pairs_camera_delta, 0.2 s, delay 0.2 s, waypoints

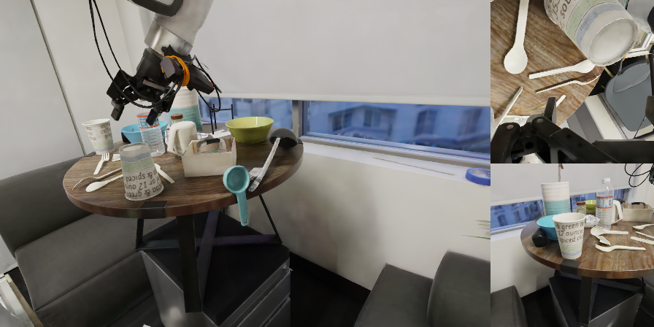R -262 -96 575, -52 80 29, -46 2 -89, 89. Camera 271, -7 -92 -38

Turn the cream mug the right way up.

position x=+17 y=-5 z=+41 rotation rx=-17.3 ry=-3.8 rz=-39.8 grip=-40
